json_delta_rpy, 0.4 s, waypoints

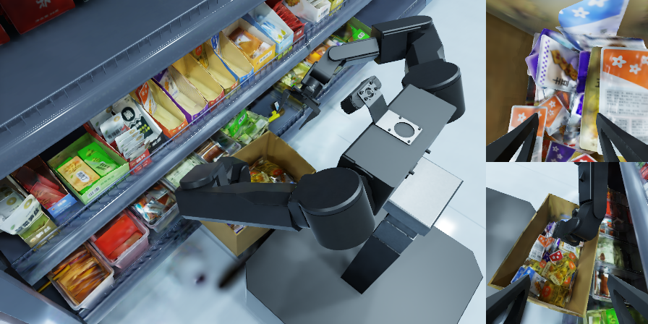R 325 -116 552, 3 81 -58, 94 17 28, 83. L 329 122 273, -30 28 -91, 95 6 -30, 61. Camera -86 559 1455, 38 -42 -83, -74 -67 0

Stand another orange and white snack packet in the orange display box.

{"right": {"position": {"x": -0.1, "y": 0.2, "z": 0.0}, "rotation": {"roll": 0.4, "pitch": 0.0, "yaw": -0.1}, "grip": 0.84}, "left": {"position": {"x": 7.1, "y": 1.0, "z": 2.8}, "rotation": {"roll": 0.5, "pitch": -0.8, "yaw": 0.1}}}
